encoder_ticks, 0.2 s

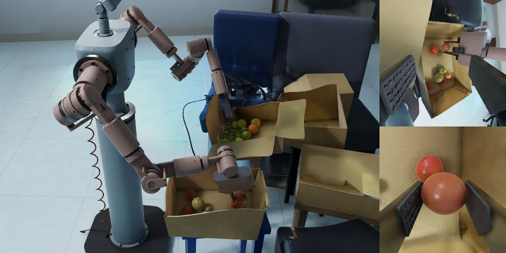R joints -53 78 69 -65 35 80 -83, 568 -228 135, 22 27 -94, 97 6 25, 47. L joints -133 -96 144 -104 -30 88 -75, 504 -3 402, 32 -57 -75, -6 -81 59, 61. Camera 488 -1562 1400, -8 82 -56, 100 10 0
1442,2930,2831,1311,2442,2960,1108,47,536,957,3691,869,1702,3046,1191,61

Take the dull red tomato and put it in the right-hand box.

1432,2904,2804,1344,2377,2929,1107,44,536,957,3691,869,1702,3046,1191,61
